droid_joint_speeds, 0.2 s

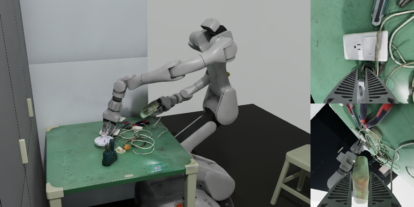R joints -121 -8 9 -107 137 -47 1, 347 -114 135, 87 50 -2, -36 61 -71, 49. L joints -2 0 99 -47 4 21 -53, 648 -57 32, 29 -10 -95, -84 45 -31, 18. Camera 955 1693 877, -32 -88 -34, -94 34 0

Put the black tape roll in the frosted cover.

[0.00, 0.00, 0.00, 0.00, 0.00, 0.00, 0.00, 0.68, 0.04, -0.07, 0.00, 0.16, 0.01, -0.09, 0.03, 0.84]
